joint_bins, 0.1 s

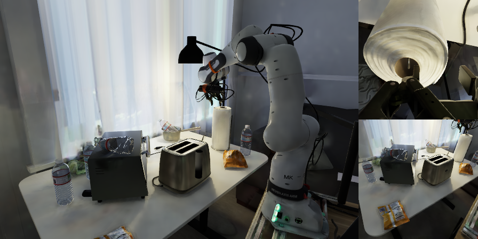R joints -18 15 -23 -99 -15 127 58, 500 -486 304, -1 -40 -92, 100 2 -2, 56. Camera -53 797 567, 53 -80 -26, -83 -55 0

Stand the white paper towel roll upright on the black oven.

128 128 128 127 128 129 128 163
